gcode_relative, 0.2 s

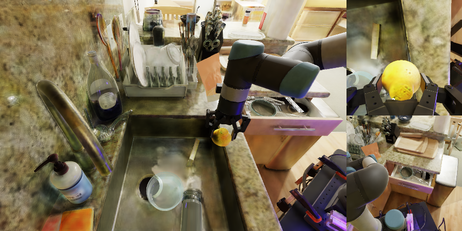R 416 240 61, -9 9 -99, -71 -70 0, 61. Camera 209 609 502, 59 -44 -68, -58 -81 2

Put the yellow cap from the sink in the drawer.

G91 G1 X2.8 Y-54.6 Z1.2 A-0.1 B0.0 C3.3 S21.0
